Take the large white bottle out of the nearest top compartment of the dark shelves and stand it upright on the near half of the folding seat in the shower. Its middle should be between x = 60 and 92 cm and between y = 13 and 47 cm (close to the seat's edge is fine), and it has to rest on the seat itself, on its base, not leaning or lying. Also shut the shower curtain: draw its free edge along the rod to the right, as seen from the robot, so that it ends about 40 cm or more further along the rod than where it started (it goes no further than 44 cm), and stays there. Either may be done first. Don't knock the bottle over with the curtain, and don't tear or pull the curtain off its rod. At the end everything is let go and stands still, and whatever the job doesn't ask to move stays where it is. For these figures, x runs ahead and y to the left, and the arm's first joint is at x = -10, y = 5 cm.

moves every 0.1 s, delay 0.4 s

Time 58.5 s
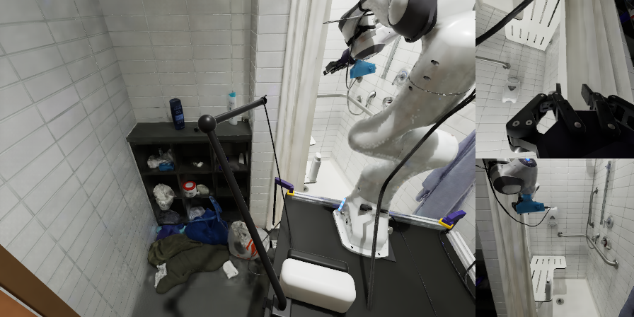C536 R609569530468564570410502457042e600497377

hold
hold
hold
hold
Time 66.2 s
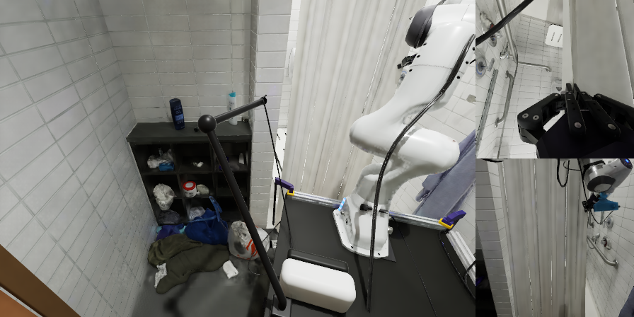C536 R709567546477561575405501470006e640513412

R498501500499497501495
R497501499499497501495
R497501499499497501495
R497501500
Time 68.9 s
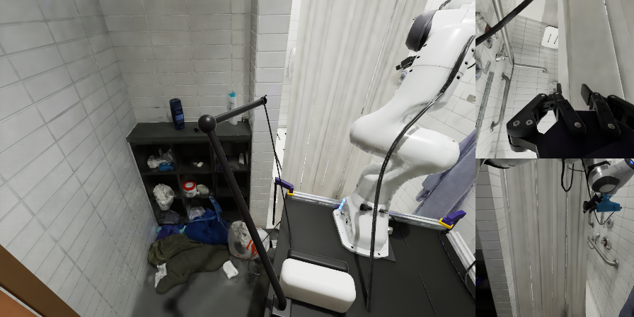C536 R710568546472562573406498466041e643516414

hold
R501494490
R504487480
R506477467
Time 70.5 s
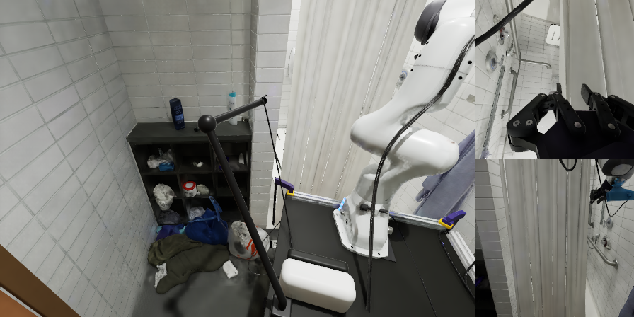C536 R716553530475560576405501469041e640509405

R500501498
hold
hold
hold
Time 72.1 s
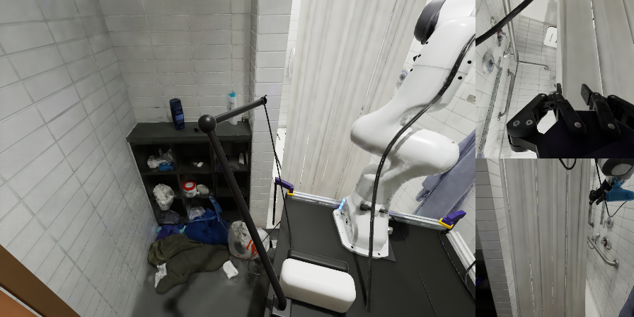C536 R715554529474561575406500467041e639509404

hold
hold
hold
hold
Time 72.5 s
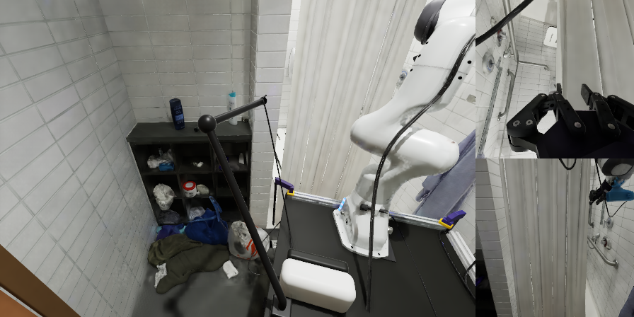C536 R715554529474561575406500467041e639509404

done
